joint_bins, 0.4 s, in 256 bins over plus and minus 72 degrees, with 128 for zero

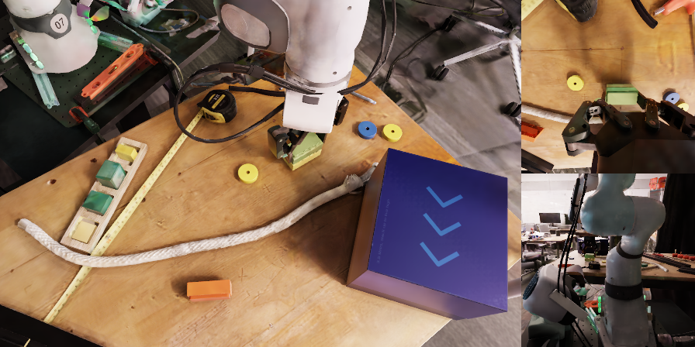R joints 17 26 -6 -112 4 140 24, 614 116 33, 1 0 -100, 28 96 0, 64. Camera 779 -190 588, -30 35 -89, 75 66 0

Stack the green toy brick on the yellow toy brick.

128 130 128 128 128 130 128 73
